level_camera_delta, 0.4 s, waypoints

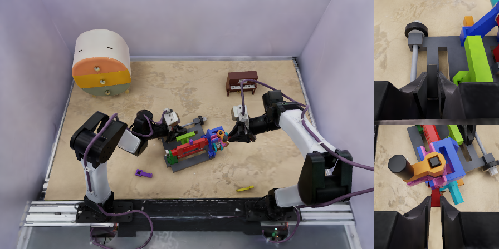R 164 817 404, -87 50 -2, -2 0 100, 13. L -16 923 486, 90 26 34, 35 -1 -94, 14. Camera 966, 0 87 49, 100 0 0

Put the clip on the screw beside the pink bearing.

R494495499500499505487 L502499500501500500486
